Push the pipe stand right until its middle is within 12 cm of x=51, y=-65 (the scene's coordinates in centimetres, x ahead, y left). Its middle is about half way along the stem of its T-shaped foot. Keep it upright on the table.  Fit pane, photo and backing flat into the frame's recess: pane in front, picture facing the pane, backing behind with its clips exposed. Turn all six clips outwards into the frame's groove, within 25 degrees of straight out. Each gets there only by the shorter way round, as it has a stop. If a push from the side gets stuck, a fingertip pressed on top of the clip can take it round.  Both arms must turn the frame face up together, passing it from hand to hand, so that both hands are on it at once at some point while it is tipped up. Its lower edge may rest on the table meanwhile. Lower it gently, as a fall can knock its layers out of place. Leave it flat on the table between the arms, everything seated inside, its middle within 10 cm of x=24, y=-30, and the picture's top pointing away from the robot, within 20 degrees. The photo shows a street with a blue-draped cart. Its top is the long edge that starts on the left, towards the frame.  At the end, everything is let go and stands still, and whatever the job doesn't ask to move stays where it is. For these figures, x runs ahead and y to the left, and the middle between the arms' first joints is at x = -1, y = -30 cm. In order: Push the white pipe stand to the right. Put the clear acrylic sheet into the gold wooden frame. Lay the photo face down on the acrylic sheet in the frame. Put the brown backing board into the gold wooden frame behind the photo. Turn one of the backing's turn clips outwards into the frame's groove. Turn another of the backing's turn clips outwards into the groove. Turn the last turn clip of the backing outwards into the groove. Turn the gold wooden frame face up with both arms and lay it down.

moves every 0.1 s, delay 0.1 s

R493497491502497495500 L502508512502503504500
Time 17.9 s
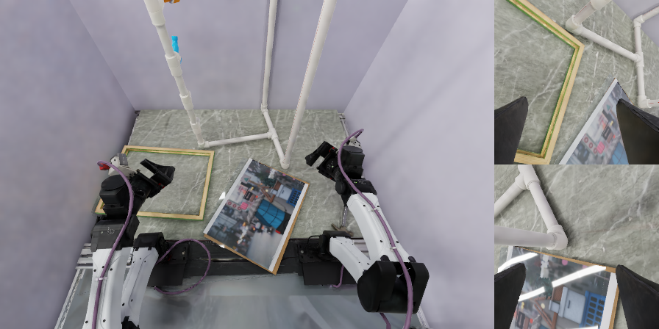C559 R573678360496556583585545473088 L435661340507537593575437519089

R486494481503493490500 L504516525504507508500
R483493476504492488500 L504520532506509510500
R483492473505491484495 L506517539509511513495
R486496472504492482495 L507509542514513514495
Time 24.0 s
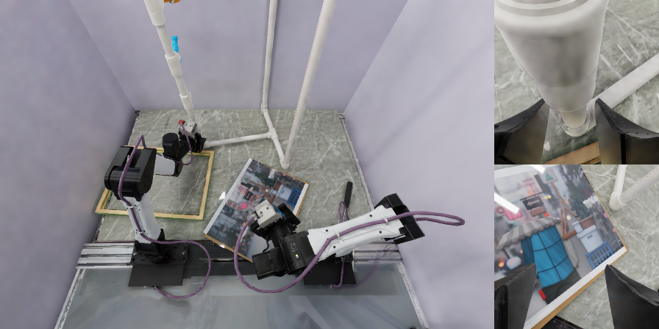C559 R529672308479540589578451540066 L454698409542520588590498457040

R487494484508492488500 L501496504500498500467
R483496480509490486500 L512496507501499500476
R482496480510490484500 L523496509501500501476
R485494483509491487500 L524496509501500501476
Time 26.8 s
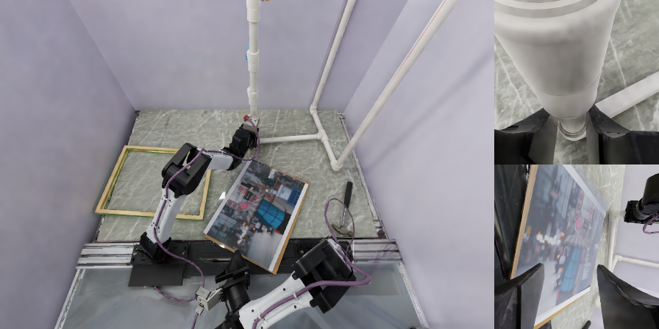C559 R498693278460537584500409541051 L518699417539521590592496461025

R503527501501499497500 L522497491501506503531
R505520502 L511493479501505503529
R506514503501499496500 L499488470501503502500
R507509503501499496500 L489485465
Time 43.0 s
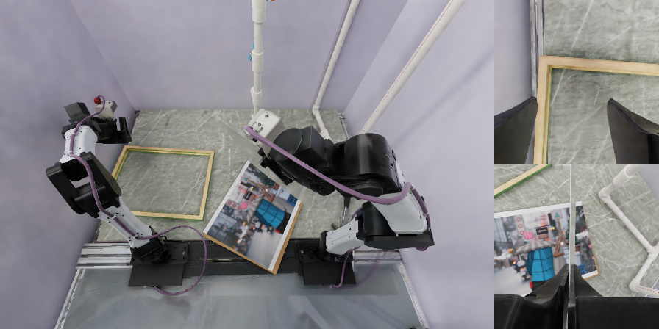C559 R522613322458558570564464568001 L375682392501572569600498501070

R502502500 L501501498
R500503500
R500503500
R500503500
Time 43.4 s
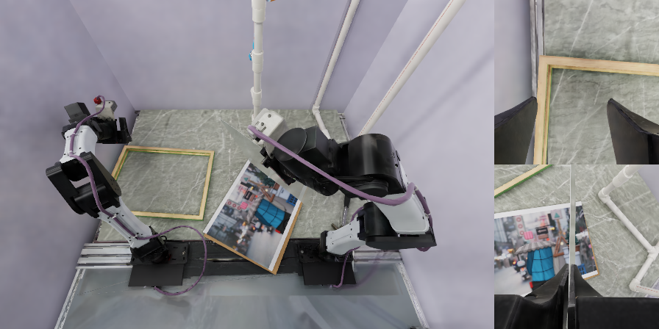C559 R523612322458558570564465568001 L375682392501572569600498501070

R500502500
hold
hold
hold
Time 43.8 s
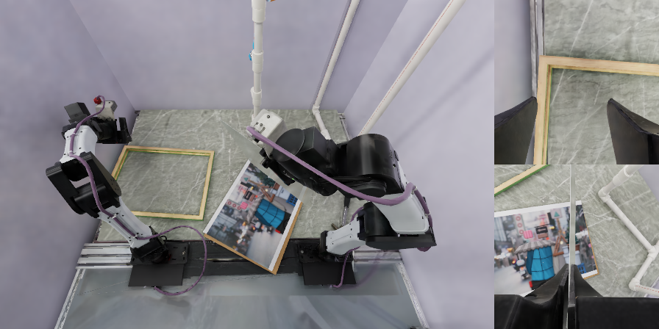C559 R523613322458558570564464568001 L375682392501572569600498501070

hold
hold
hold
hold
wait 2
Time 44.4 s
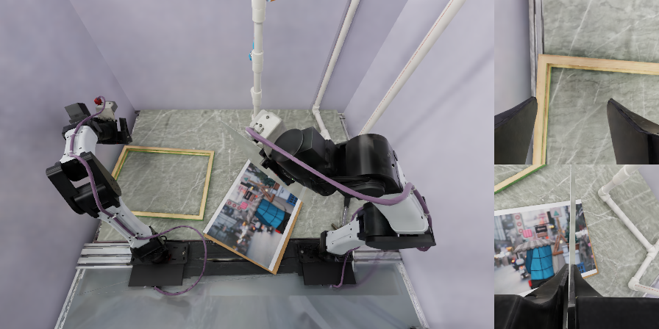C559 R523613322459559570563464568001 L375682392501573569600497501070

R501498501
hold
hold
hold
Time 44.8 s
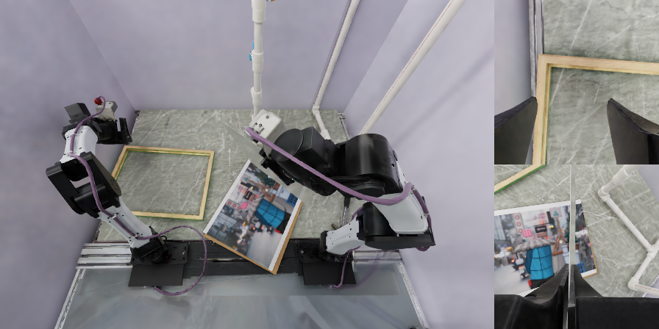C559 R523613322459559570563464568001 L375682392501573569600497501070

R502497503498502503500
R504494506496503506500
R507489511492506512500
R508489513488507517500
R505491512484507520500
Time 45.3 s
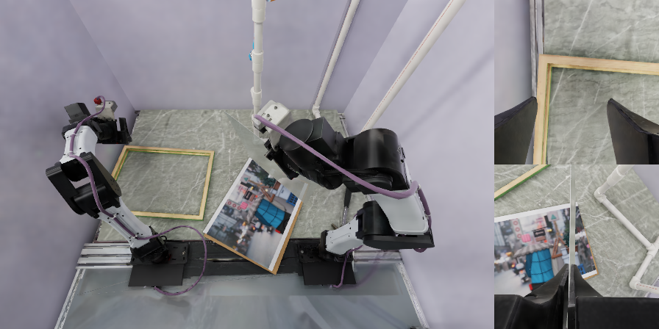C559 R525610326459557572569468565001 L375682392501573569600498501070

R501493510482507522500
R495495509482507524500
R491497508482506524500
R486501508482507525500
